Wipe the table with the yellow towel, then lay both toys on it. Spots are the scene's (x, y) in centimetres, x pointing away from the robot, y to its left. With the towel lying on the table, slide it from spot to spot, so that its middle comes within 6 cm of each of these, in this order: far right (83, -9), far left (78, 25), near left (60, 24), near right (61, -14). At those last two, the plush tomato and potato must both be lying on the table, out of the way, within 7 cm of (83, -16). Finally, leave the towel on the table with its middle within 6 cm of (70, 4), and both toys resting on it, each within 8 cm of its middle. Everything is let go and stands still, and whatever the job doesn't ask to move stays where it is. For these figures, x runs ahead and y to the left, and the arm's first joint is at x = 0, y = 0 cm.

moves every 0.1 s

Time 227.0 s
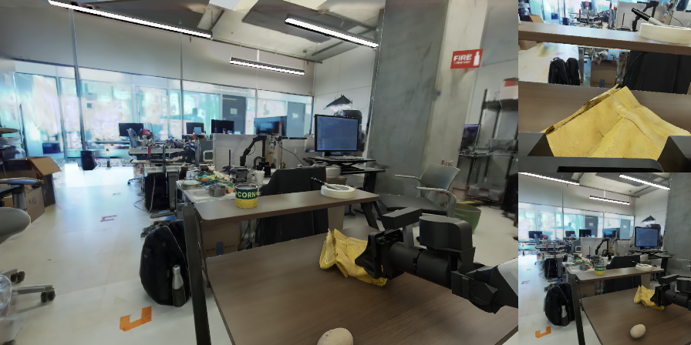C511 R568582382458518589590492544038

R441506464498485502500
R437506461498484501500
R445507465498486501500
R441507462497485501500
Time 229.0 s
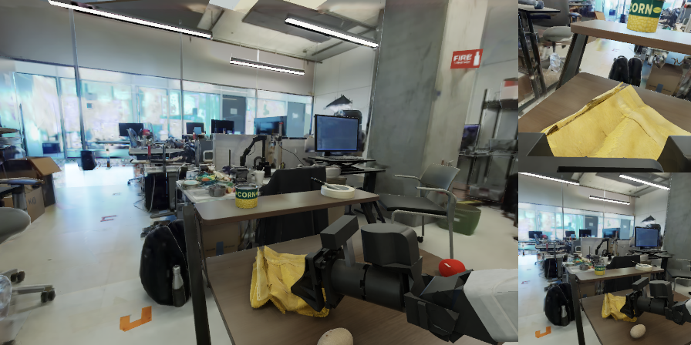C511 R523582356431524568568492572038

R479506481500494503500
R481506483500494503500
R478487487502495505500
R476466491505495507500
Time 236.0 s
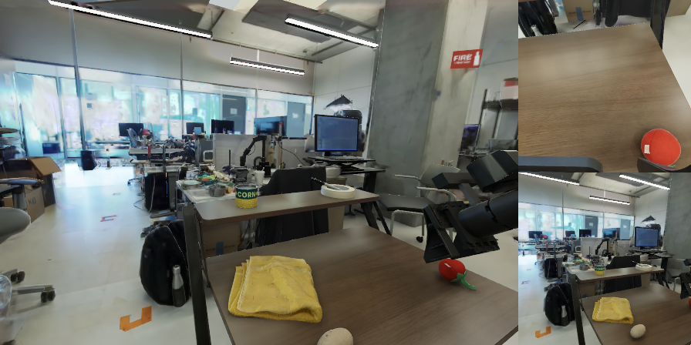C511 R604568364480567571597502526073

R542481497494507497500
R533484494494505498500
R524483494496504498500
R517483495497502498500
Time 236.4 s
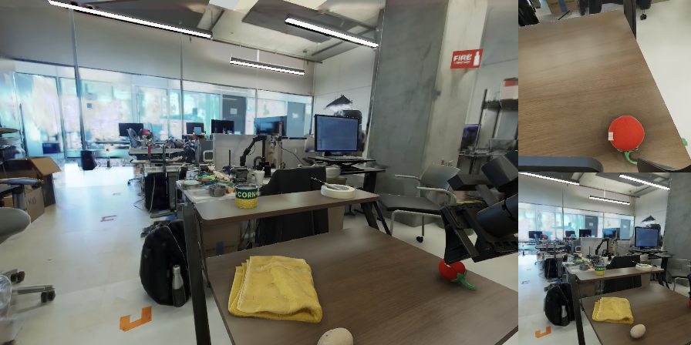C511 R615570364486571569598501519073

R514484495497502498500
R513484496
R513485497
R513486497498501499500
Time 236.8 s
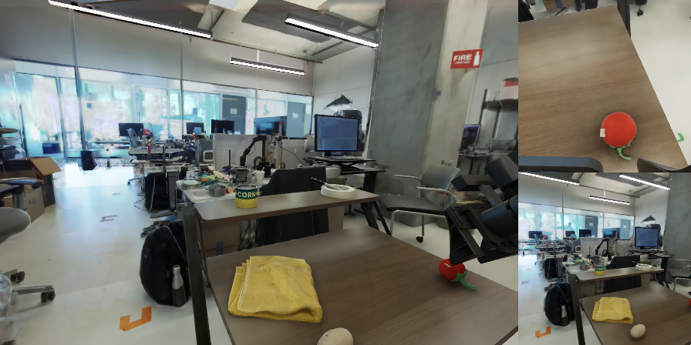C511 R617570363488573568599501517073

R513487496498502499500
R513488496498501499500
R510488496
R507488496
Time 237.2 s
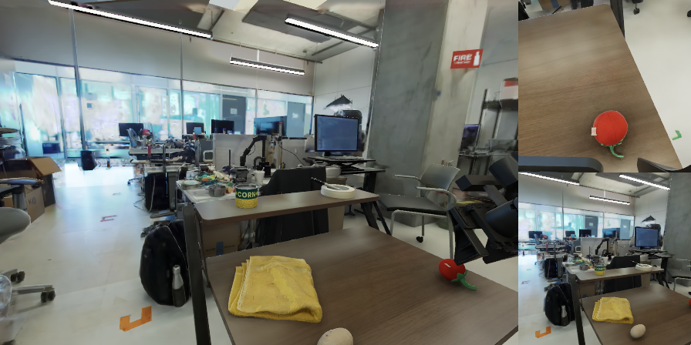C511 R620570363489573567599501515073

R505488496
R503488495
R503488496
R503488496
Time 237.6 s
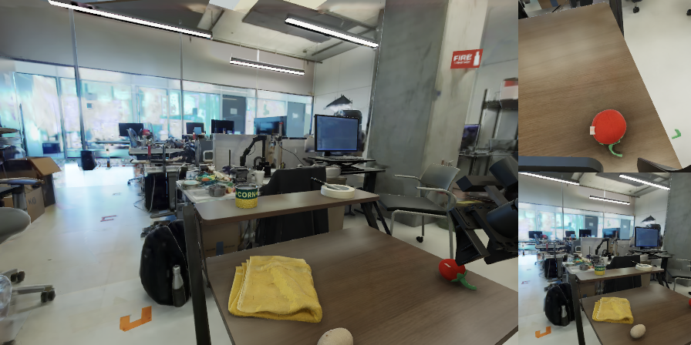C511 R621570363489574566599501515073

R503488497
R502487499
R501485501
R500485503
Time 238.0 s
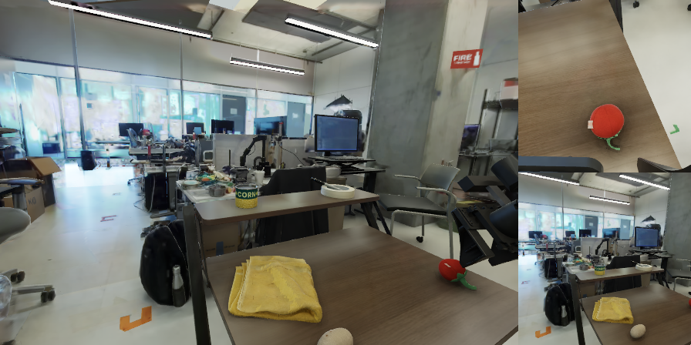C511 R622569362490575565599500515073

R499489503
R498496502
R499502500
R499505499
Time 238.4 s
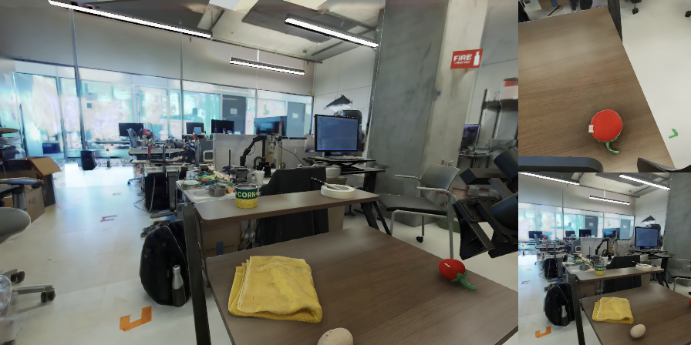C511 R621566363490574567599500515073

R499504499
R499504499
R499504499
R499504500
R499504500
R499504500
R500504500
R499504500
R499504500
R500504500
R500504500
R500504500
R499512507
R498522514
R497529520
R498537519
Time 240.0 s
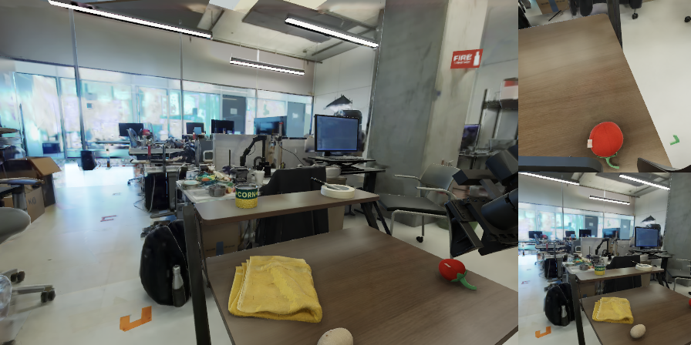C511 R621567367489572569599500515073

R499538514497501499500
R499535511496501499500
R500528506495501499500
R500523503495501499500
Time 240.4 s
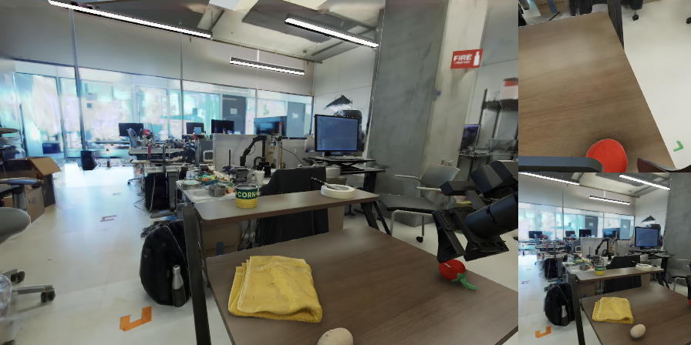C511 R620575375489571570599500515073

R500521499495501499500
R501521497495501499500
R501522495494501499500
R501523493494501499500
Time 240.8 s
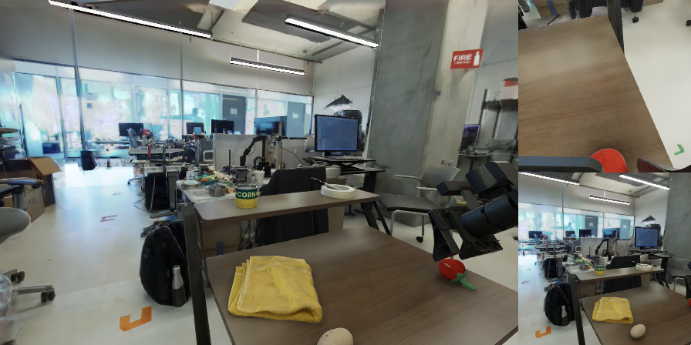C511 R619576377489570570599500515073

R501523492494501499500
R502522492494501499500
R501521494494501499500
R501521494494501499500
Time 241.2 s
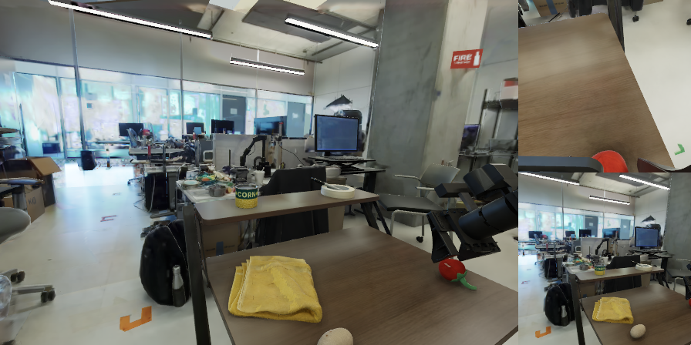C511 R619577378489570570599500515073

R501520493494501499500
R502519491494501499500
R502519490494501499495
R502519490494501499495
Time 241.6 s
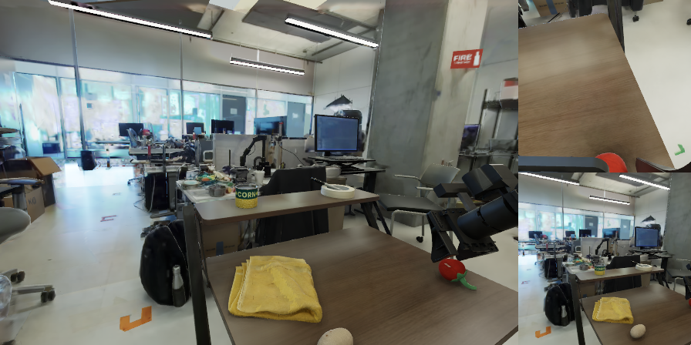C511 R619577378489571570599500515067

R502519490494501499494
R502517491495501499494
R501512493496500499494
R501505497498500500494
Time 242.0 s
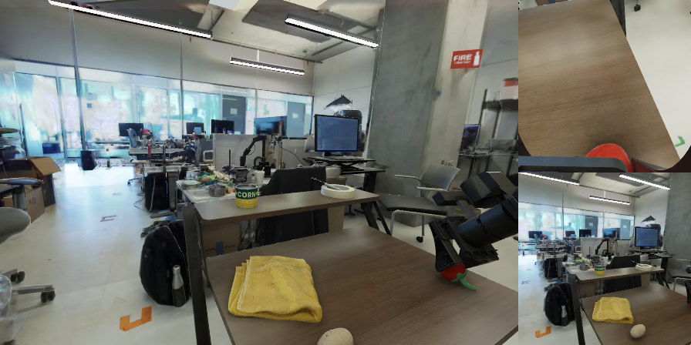C511 R620582375490574566599500515057

R500499500500500500494
R500497503501500500494
R500496503502500500494
R500496503502500500494
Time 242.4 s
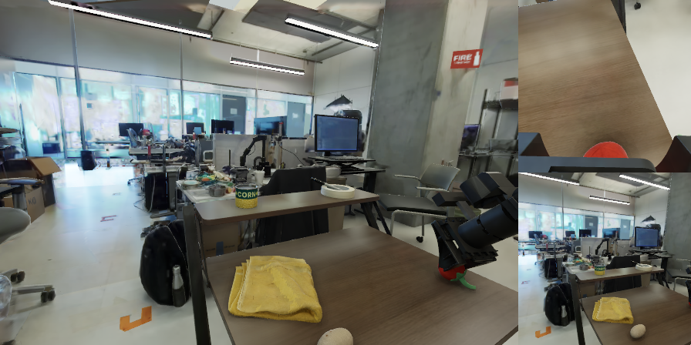C511 R620582375490575566599500515043

R500498502501500500494
R500498502501500500494
R500498502501500500494
R500498502501500500494
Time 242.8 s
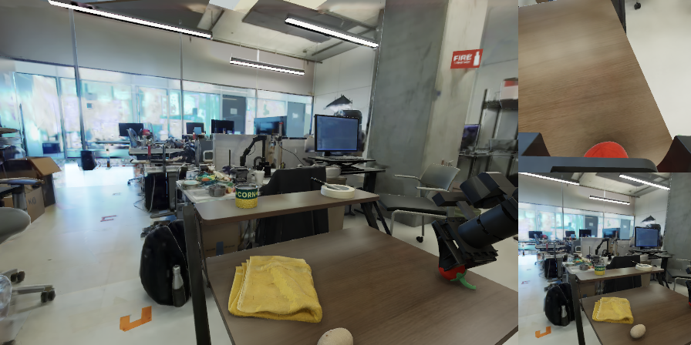C511 R620582375490575566599500515041

R500498502501500500495
R500498501501500500495
R500498501501500500507
R500498501
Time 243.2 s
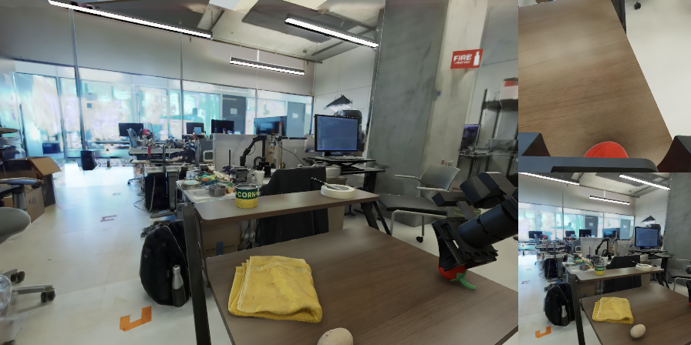C511 R620582375490575566599500515041

hold
R500498501
hold
hold
hold
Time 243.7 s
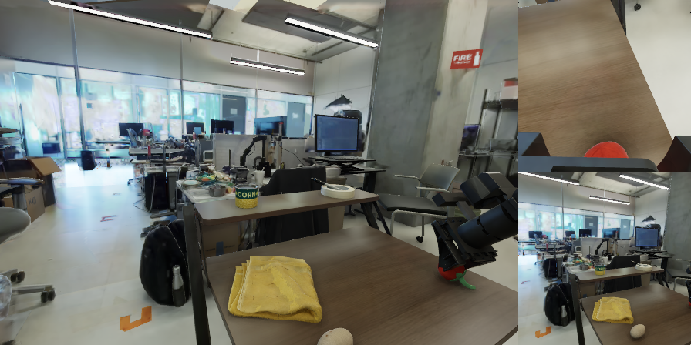C511 R620583375490574566599500515041

hold
R500482501
R500467501
R494463506505500501500
R487459511511499502500
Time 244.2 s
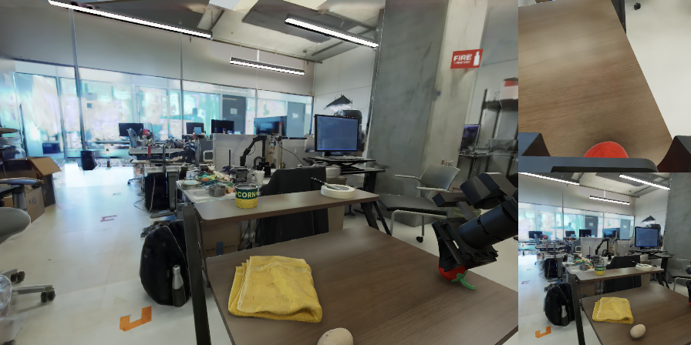C511 R620582375490574566599500515041

R479462517517498504500
R474466525524497505500
R467470531528496506500
R463472532529495506500
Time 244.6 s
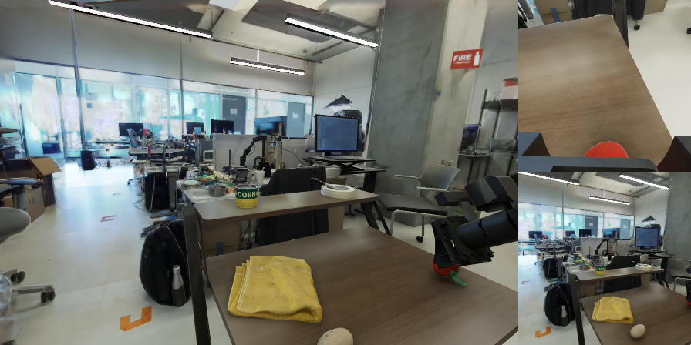C511 R616581378487564576599500517041

R462469533531495507500
R464470535532495507500
R466481532530496507500
R468496526525496506500
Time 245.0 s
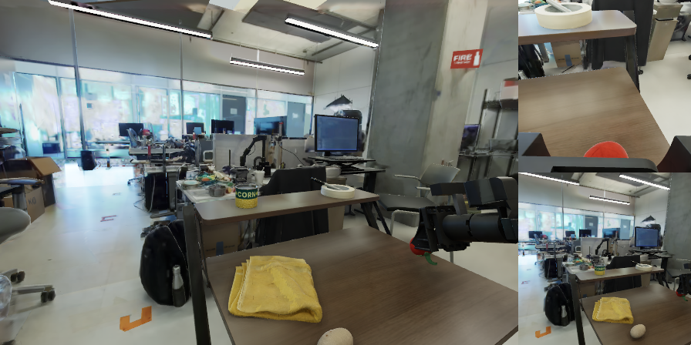C511 R607573388481537591598500521041

R473511517518496505500
R477517513513497504500
R481510513512497503500
R484499514511498503500
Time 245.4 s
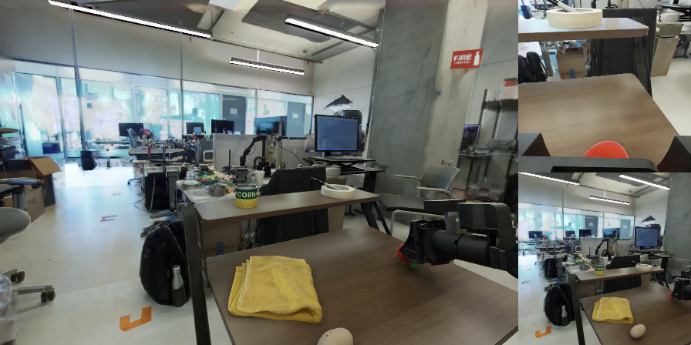C511 R602580391478527594597500523041

R486495513510498503500
R487497510508498502500
R488503508506498502500
R489509504503498501500
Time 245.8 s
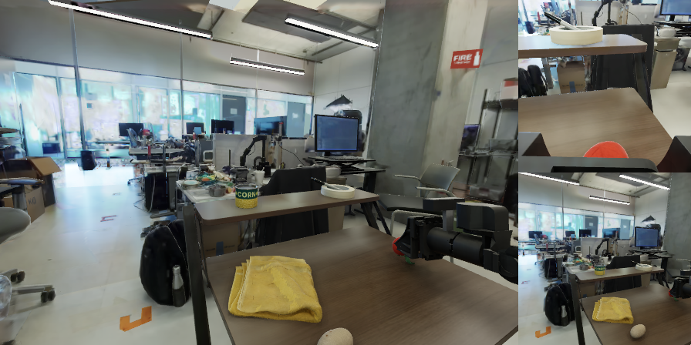C511 R601577395477519596597500523041

R489514502
R489515502501498501500
R489513503502498501500
R490512501
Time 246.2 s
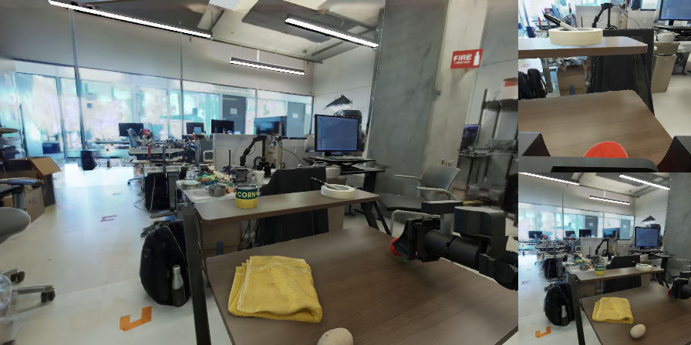C511 R601579396477515596597500523041

R490512498
R490511497
R490510497
R491510497
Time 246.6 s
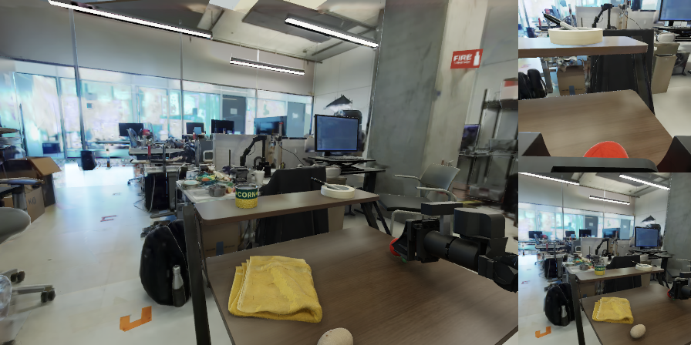C511 R601579396477515596597500523041

R491510497
R491509497
R493508498
R496504499
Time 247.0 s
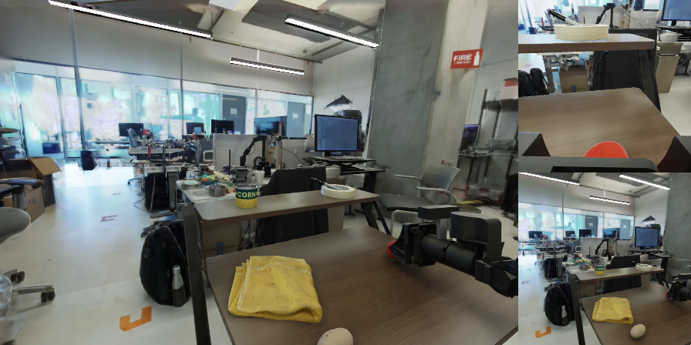C511 R598581396476515596597500524041

hold
R502501500
R502501500
R502501500
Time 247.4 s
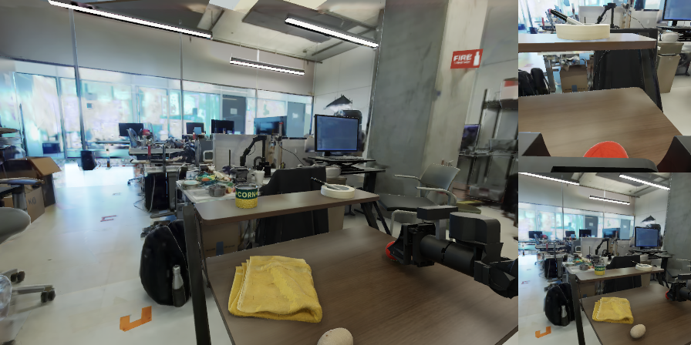C511 R598582396476515596597500525041

R502500500
R502499500
R501499500
R501498500
hold
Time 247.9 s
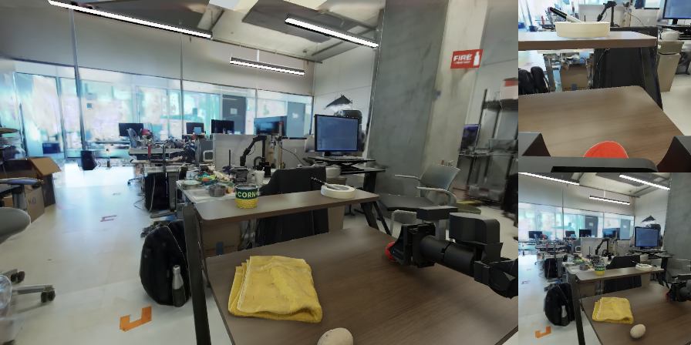C511 R598582396476516596597500525041

R500499500499500500532
R500499500499500500532
R500498500500500500521
R500497501
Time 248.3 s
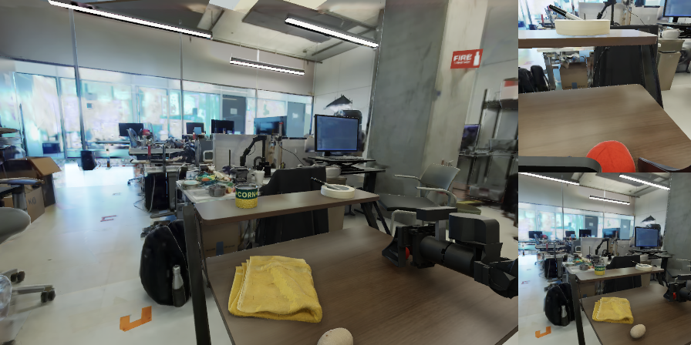C511 R598583395476517596597500524073

R500497501
R500497501
R500497501
R499497501
R499487503502500500500
R499477505503500501500
R501477499498500499500
R502477492493500498500
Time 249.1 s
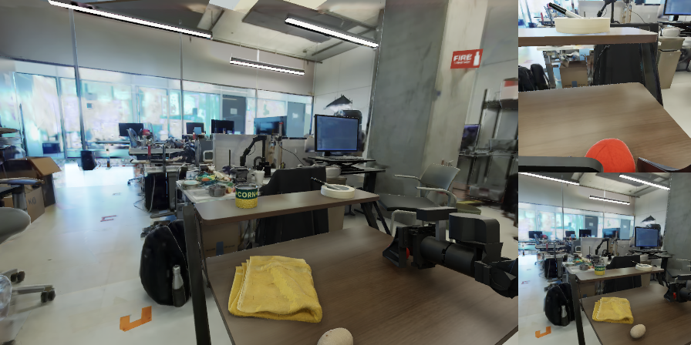C511 R598583394476520595597500524073

R503476486489500497500
R503472486489500497500
R504475483490500497500
R506484478490500497500
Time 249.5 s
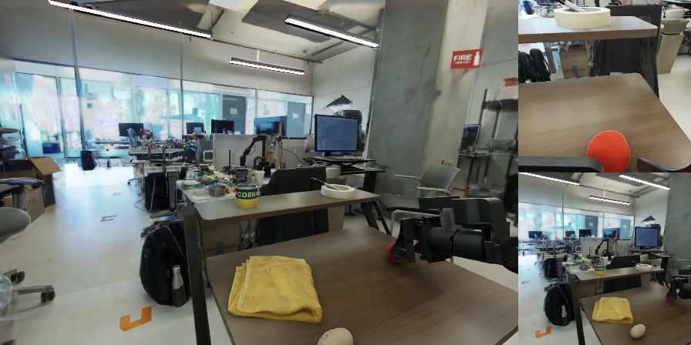C511 R599579390477531592597500524073

R508493473489500497500
R508499471489500497500
R505501482493500498500
R502500493
